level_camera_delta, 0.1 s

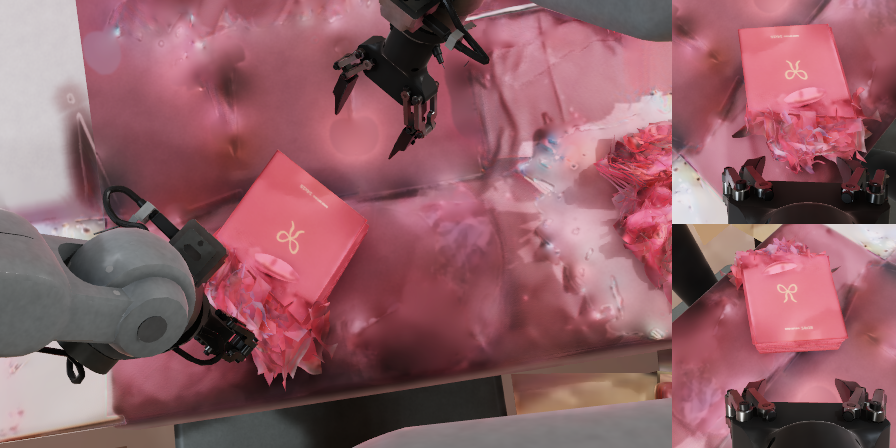R 34 972 346, -30 89 -35, -75 1 67, 81. L -124 952 140, 12 98 14, 74 0 -67, 81. Camera 1076, 0 97 24, 100 0 0

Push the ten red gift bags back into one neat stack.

R501499504501501500501 L499501496499500500500
